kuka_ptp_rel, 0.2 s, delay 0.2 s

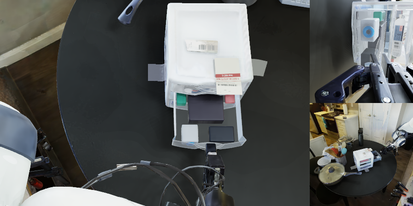R joints -41 38 -1 -112 71 101 -60, 539 -174 101, 47 81 -34, 18 29 94, 13. Camera 344 -279 916, 16 30 -94, 88 -48 0

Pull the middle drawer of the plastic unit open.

PTP_REL {A1 -0.23, A2 0.09, A3 0.13, A4 0.18, A5 -0.22, A6 -0.04, A7 0.06}
GRIP(0.6)
